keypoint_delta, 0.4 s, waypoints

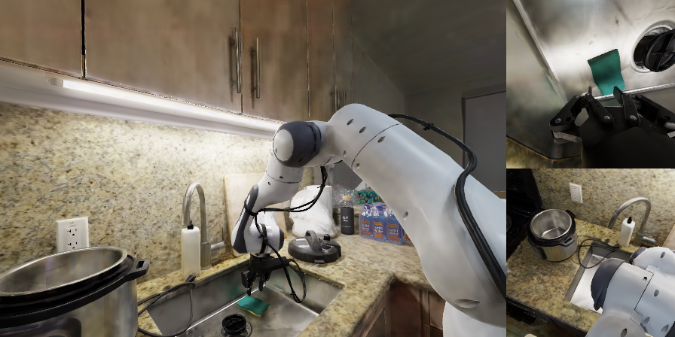R -6 492 845, -13 98 14, -85 -4 -53, 50. Camera 541, 0 -1 100, 100 3 0

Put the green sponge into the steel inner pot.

R487512496529502503517508448
